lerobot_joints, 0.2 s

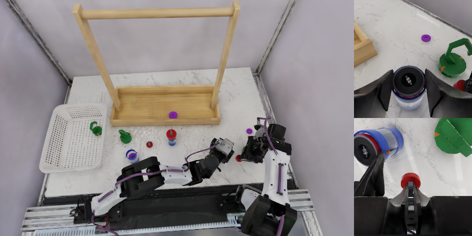R joints -28 60 42 -56 -21 -4, 179 -330 100, 40 20 -90, -28 -90 -33, 7. L joints -76 137 84 49 -33 -2, 246 -270 97, 74 -67 -7, -67 -74 -1, 48. Camera -105 -36 965, 50 -2 -87, -6 -100 -1
{"right_j1.pos": -28.2, "right_j2.pos": 59.6, "right_j3.pos": 41.8, "right_j4.pos": -56.1, "right_j5.pos": -20.9, "right_j6.pos": -3.5, "right_grip.pos": 8, "left_j1.pos": -75.7, "left_j2.pos": 136.8, "left_j3.pos": 83.7, "left_j4.pos": 48.9, "left_j5.pos": -33.4, "left_j6.pos": -1.7, "left_grip.pos": 56}

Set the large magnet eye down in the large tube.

{"right_j1.pos": -28.2, "right_j2.pos": 59.6, "right_j3.pos": 41.8, "right_j4.pos": -56.1, "right_j5.pos": -20.9, "right_j6.pos": -3.5, "right_grip.pos": 0, "left_j1.pos": -75.7, "left_j2.pos": 136.8, "left_j3.pos": 83.7, "left_j4.pos": 48.9, "left_j5.pos": -33.4, "left_j6.pos": -1.7, "left_grip.pos": 72}
